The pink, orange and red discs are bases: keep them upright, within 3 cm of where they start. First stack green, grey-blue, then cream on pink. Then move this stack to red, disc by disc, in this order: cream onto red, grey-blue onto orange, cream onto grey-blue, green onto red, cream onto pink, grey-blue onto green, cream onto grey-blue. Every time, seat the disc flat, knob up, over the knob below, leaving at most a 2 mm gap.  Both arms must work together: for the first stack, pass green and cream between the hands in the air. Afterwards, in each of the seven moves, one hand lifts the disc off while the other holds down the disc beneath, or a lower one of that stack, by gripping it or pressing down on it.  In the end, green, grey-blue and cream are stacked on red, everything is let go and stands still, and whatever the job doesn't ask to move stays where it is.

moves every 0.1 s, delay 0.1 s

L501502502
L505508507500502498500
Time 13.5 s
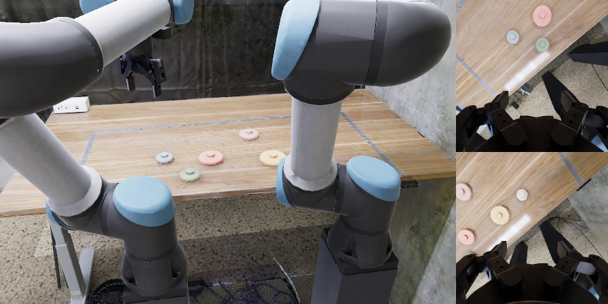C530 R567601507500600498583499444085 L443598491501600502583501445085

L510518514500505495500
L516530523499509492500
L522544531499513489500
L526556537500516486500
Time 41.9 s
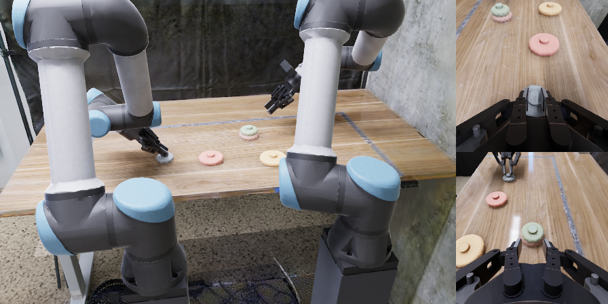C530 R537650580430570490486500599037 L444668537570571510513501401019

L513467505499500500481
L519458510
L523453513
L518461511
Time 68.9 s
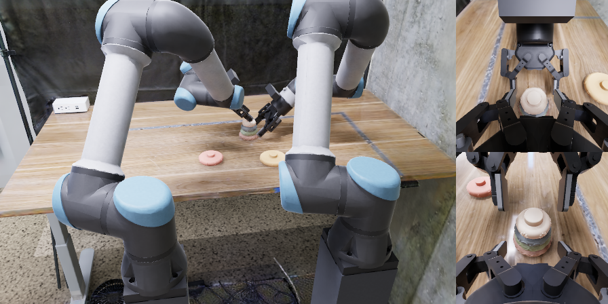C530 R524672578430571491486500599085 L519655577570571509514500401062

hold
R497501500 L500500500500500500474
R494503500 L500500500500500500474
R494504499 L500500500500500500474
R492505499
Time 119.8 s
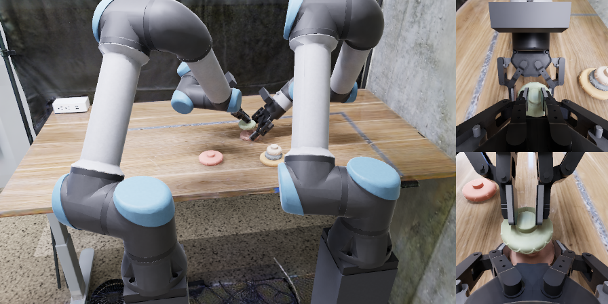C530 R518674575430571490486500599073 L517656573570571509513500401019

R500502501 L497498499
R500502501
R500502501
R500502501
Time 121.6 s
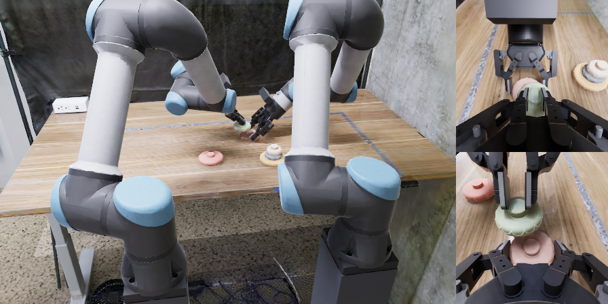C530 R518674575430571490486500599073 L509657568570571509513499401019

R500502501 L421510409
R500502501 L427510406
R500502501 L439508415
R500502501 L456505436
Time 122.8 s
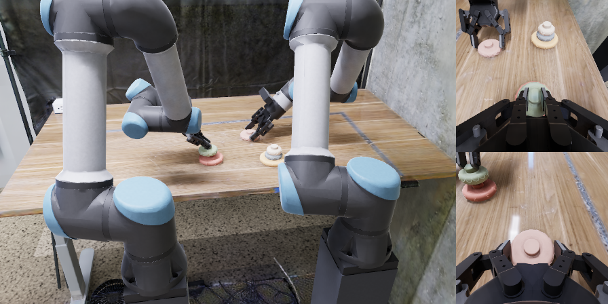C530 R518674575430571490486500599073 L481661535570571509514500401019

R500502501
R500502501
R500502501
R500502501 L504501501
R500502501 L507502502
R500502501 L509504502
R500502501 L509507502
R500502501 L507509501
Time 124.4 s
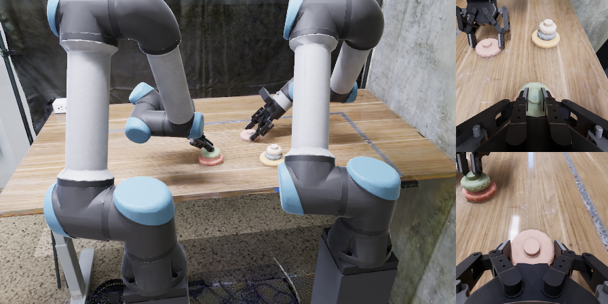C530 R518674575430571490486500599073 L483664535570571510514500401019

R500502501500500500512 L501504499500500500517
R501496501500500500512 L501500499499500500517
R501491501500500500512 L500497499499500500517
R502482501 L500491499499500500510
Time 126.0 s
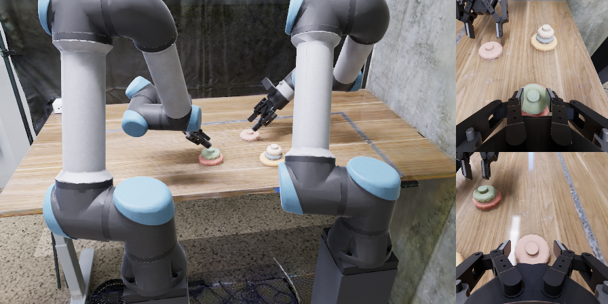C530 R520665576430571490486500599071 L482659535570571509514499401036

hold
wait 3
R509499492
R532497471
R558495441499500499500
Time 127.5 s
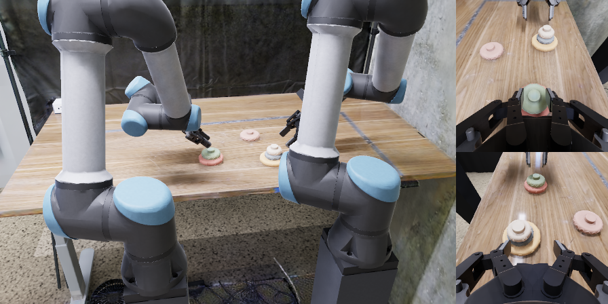C530 R547662539430571491487499599071 L481658535570571510514500401036

R503501487
R501501493
R500501496
R500501497
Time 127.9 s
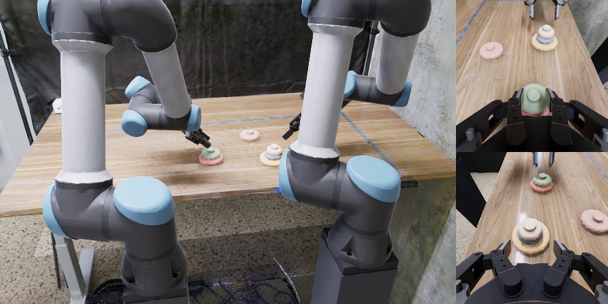C530 R548662535430571491487499599071 L481658535570571510514500401036

hold
hold
hold
hold
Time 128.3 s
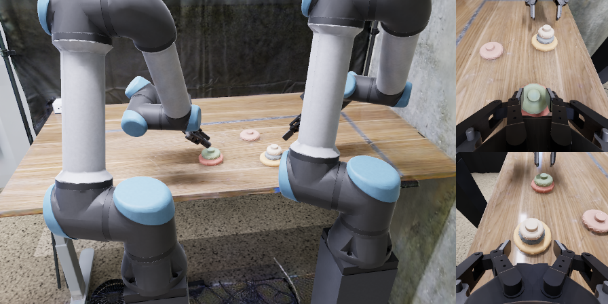C530 R548662534430571491487500599071 L481658535570571509514500401036

L507500501
L526500504500501501500
L554500507500501502500
L584499509
L611498507
L629495502
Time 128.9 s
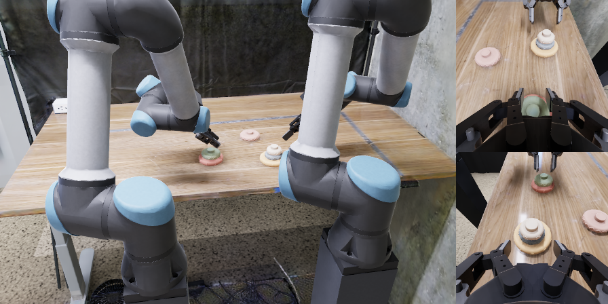C530 R548662534430571491487500599071 L492659536569572509513499401036

L605495499
L605493493
L595492489501499498500
L579493489
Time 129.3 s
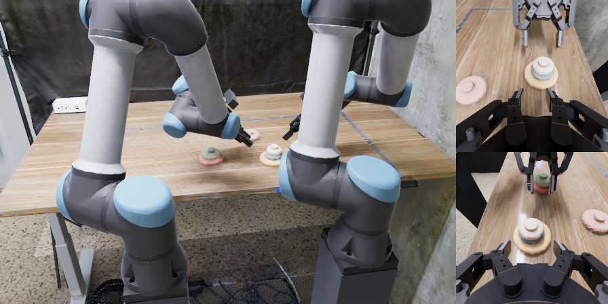C530 R548662534430571491487500599071 L519658535569572508513499401036

L557494492
L535496495
L519497498
L510498500
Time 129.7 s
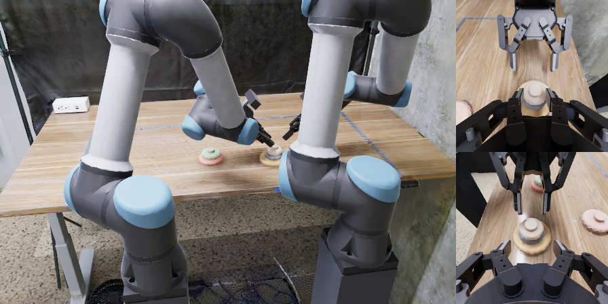C530 R548662534430571491487499599071 L534657532569571509514500401036

L505498501
L503498502
L502498502
L501499501
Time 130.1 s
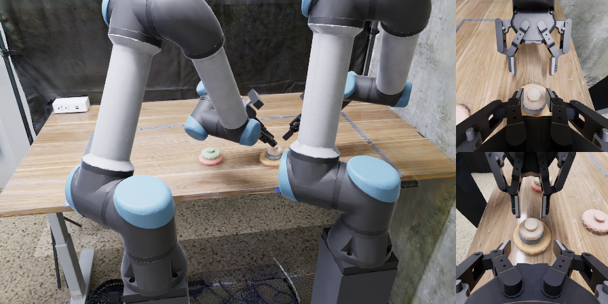C530 R548662534430571491487500599071 L536657532570571509514500401036

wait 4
R494501499
R488503498
R487503498
R484505497
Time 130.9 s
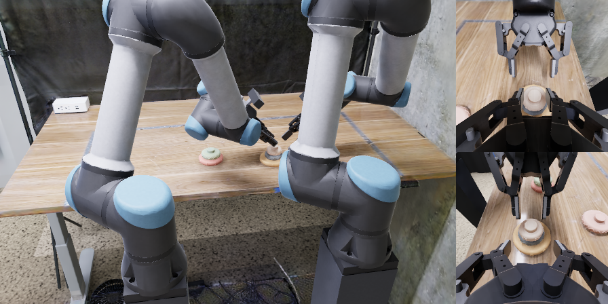C530 R547662534430571491487499599071 L536656532570571510514500401036

R484506497
R485506497
R486508497
R487509497
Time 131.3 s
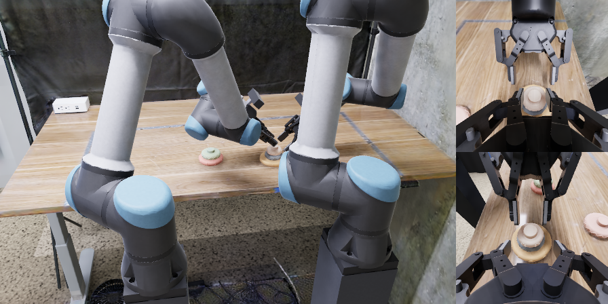C530 R543664534430571491487499599071 L536656532570571510514500401036

R488509497
R490509497
R491509497
R492509497
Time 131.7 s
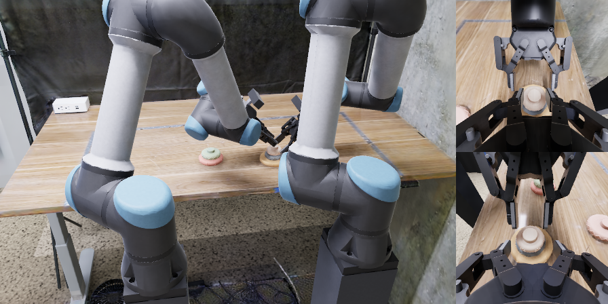C530 R541666534430571491487499599071 L536656532570571510514500401036

R494507498
R495507498 L501501501
R496507498 L503502501
R496507498 L504503501
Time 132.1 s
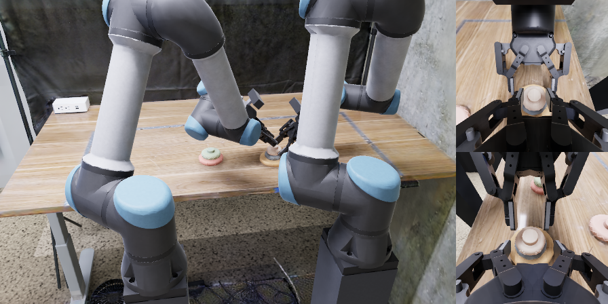C530 R539667533430571491487499599071 L536657532570571510514500401036

R497507498 L505503501
R497507498 L505503502
R498506498 L505503502
R498506499 L504503502
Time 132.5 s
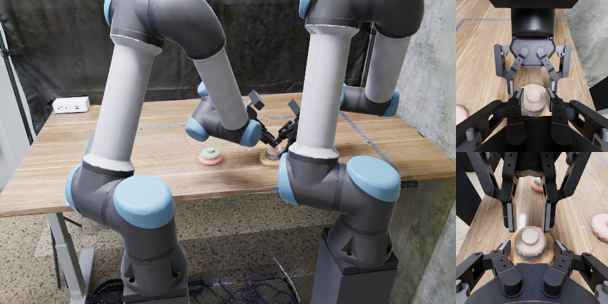C530 R539669533430571491487499599071 L537658532570571509514500401036

R498506499 L504503502
R498505499 L504502502
R499505499 L504502502
R499505498 L504502502
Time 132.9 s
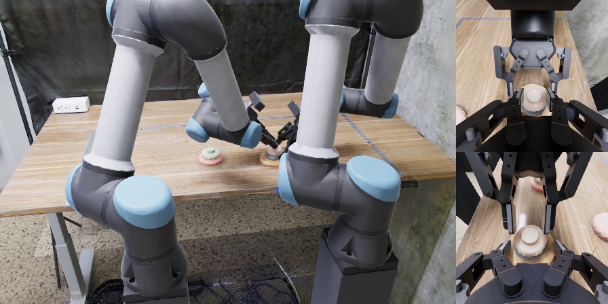C530 R538670533430571491487499599071 L537659532570571509514500401036

R499505498 L504502502
R499505498 L503502502
R499504498 L503502502
R499504499 L503502502
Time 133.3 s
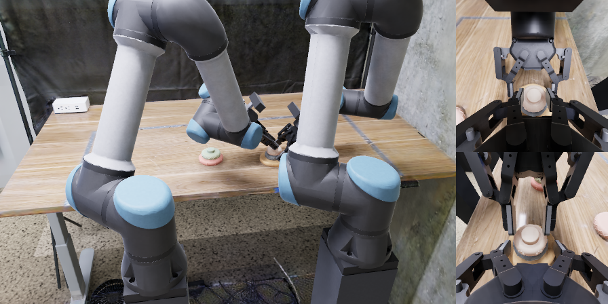C530 R538671533430571491487499599071 L537660532570571509514500401036

R499504499 L503502502
R498504499 L504502502
R498505499 L504502502
R499504498 L504501501
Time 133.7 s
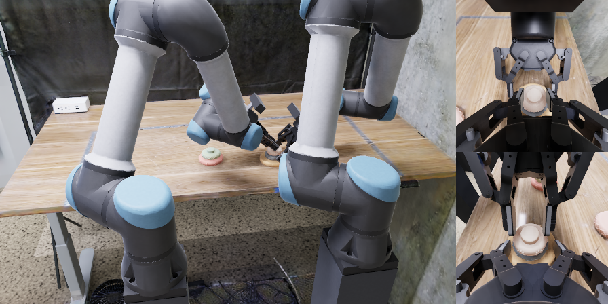C530 R538672533430571491487499599072 L537660532570571509514500401036

R499503498 L503501501
R500502498 L503500501
R500502498 L502499501
R500502498 L502499501
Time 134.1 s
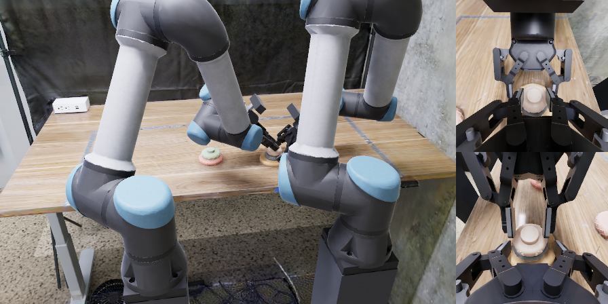C530 R538672533430571491487499599072 L538661532570571509514500401036

R500502498 L502499501
R500502498 L502499501
R500502498 L502499501
R500502498 L501499501
R500502498
R500502498 L500500501500500500463
R500502498 L500501500500500500463
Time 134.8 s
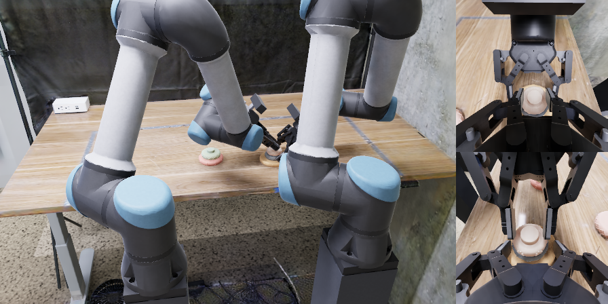C530 R538672533430571491487499599072 L538661532570571510514500401036

R500502498 L500501500500500500463
R500502498
R500502498 L500494500500500500478
R500502498 L500487500500500500480
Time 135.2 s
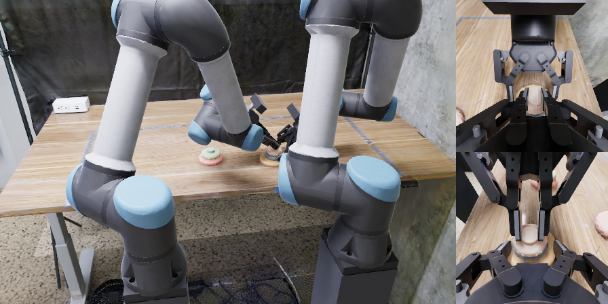C530 R538672533430571491487499599072 L538661533570571510514500401020

R500502498 L493478503500500500480
R500502498 L486470506500500500480
R500502498 L480465509
R500502498 L475462511
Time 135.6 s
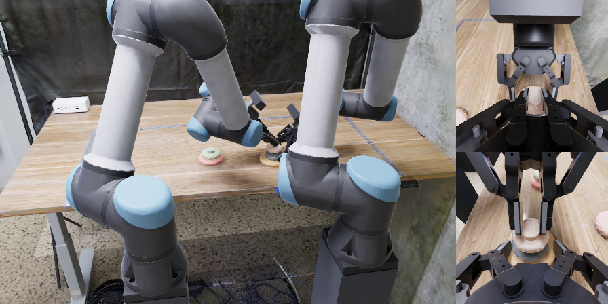C530 R538672533430571491487499599072 L537657533570571510514500401020

R500502498 L480470509
R500502498 L485478507
R500502498 L491486504
R500502498 L495491502
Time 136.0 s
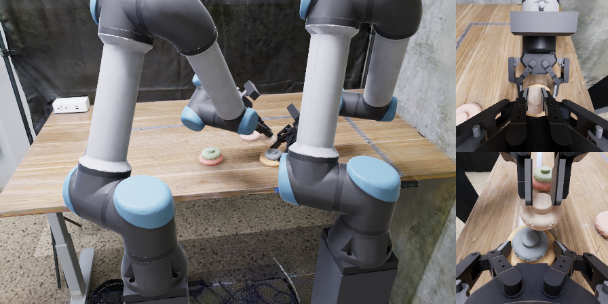C530 R538672533430571491487499599072 L533650535570571509514500401020

R500502498 L497494501
R500502498 L498496501
R500502498 L499497501
R500502498 L499498501
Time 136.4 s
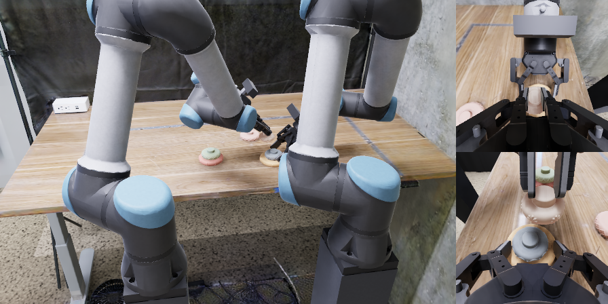C530 R538672533430571491487499599072 L532649536570571510514500401020

R500502498
R500502498
R500502498
R500502498
R500501498
R500501498 L499503508
R500502498 L494509532
R500502498 L486517563
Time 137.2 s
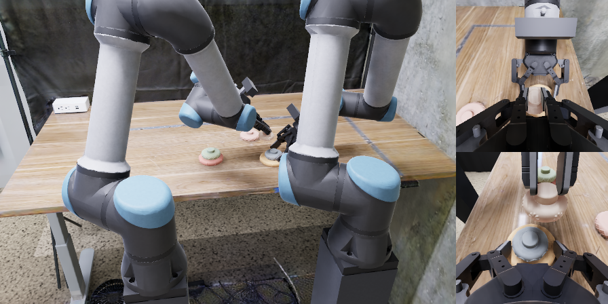C530 R538672533430571491487499599072 L531648537570571510514500401020

R500502498 L474527592
R500501498 L462534610
R500501498 L466530590
R500501498 L462531584
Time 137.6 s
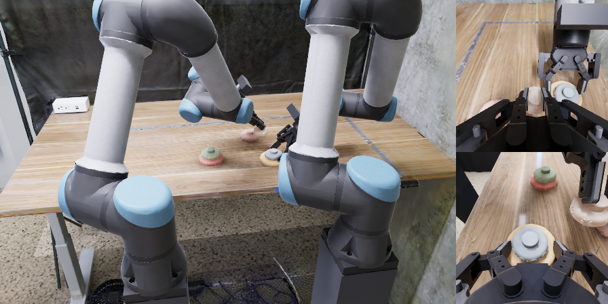C530 R538672533430571491487499599072 L527653555570571510514500401020

R500501498 L467526565
R500501498 L475520545
R500501498 L484514528
R500501498 L491509515
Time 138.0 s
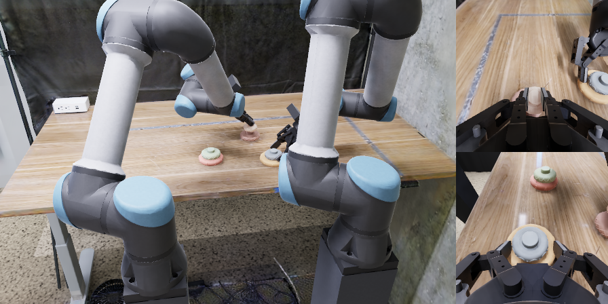C530 R538672533430571491487499599072 L519658572570571510514500401020

R500501498 L495506507
R500501498 L498505503
R500501498 L499504501
R500501498 L499503500
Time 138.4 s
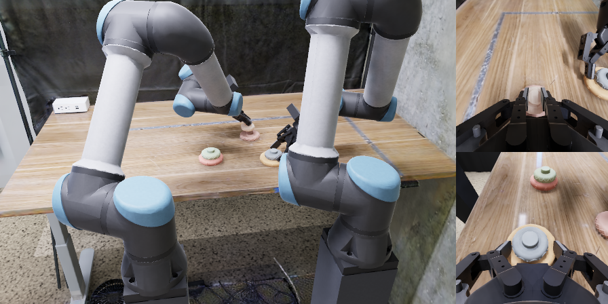C530 R538672533430571491487499599072 L518660575570571510514500401020

R500501498 L500502499
R500501498
R500501498
R500501498
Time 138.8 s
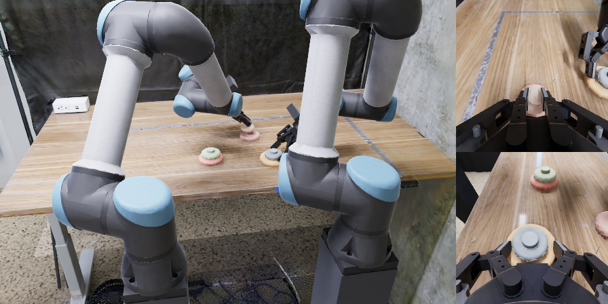C530 R538672533430571491487499599072 L518660575570571510514500401020

R500501498
R500501498 L503501500
R500501498 L506502500
R500501498 L508504501
R500501498 L509505501
R500501498 L508507501
R501501498 L506508501
R500501498 L504508501
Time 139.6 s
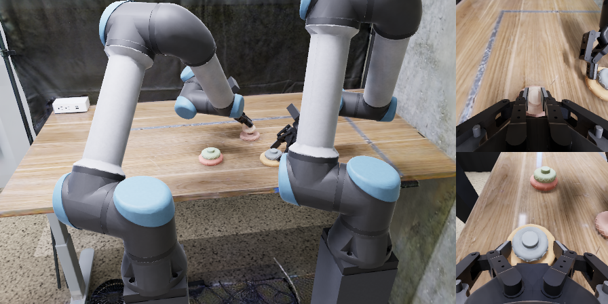C530 R538672533430571491487499599072 L519662575570571509514500401020

R500501498 L503508501
R500501498 L502507502
R501501498 L502507501
R501501498 L501505501
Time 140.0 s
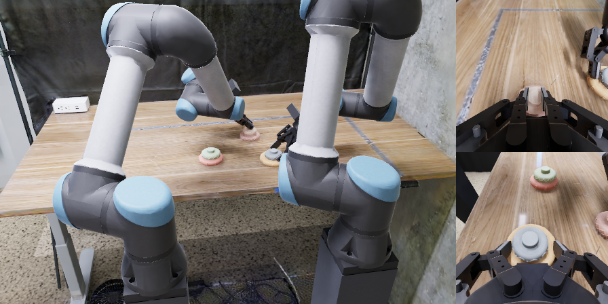C530 R538672533430571491487499599072 L520664575570571509514500401020

R500501498 L501504501
R500501498 L501502501500500500517
R500501498 L501501501500500500517
R501501498 L500493501500500500517
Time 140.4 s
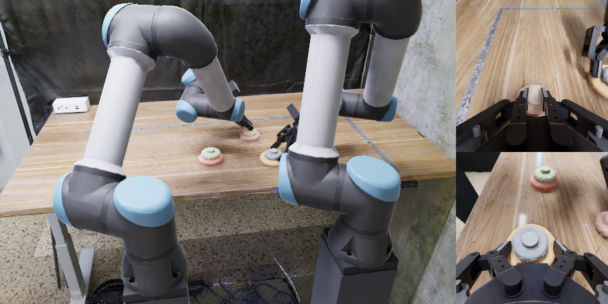C530 R538672533430571491487499599072 L520665575570571509514500401020

R501501498 L500485501500500500517
R500501498 L496474500500500500510
R500501498 L492464500
R500501498 L493468500
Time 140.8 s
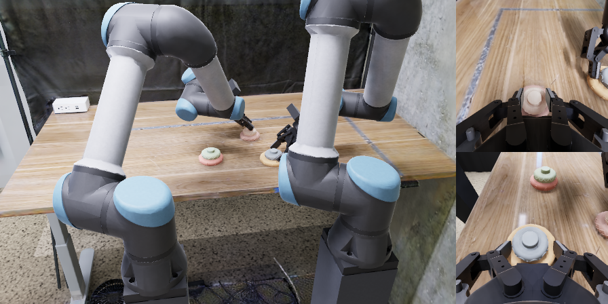C530 R538672533430571491487499599072 L520663575570571509514499401036

R501501498 L494475500
R501501498 L496483501
R501501498 L498489501
R500501498 L498493501
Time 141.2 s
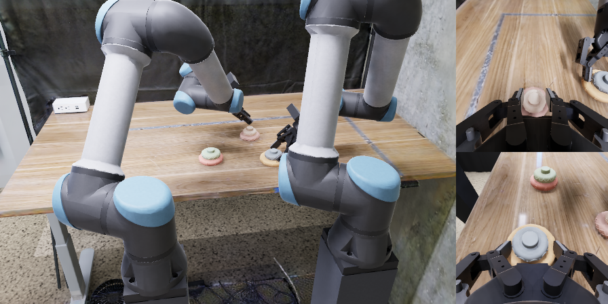C530 R538672533430571491487499599072 L518657575570571509514499401036

R500501498 L499495501
R500501498 L499497501
R501501498
R501501498
